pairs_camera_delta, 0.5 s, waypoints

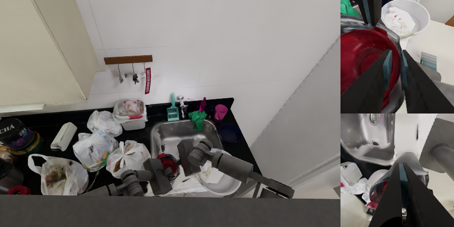R 51 258 843, -30 49 82, 24 87 -44, 0. L 3 314 818, 57 29 76, 41 71 -58, 12. Base. Camera 1253, 1 -64 -77

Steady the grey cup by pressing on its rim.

L: position x=-1 y=+4 z=+4 rotation rx=+0.0 ry=+0.0 rz=-0.1 grip=-11 | base forward=+0 left=+0 turn_left=+0.0
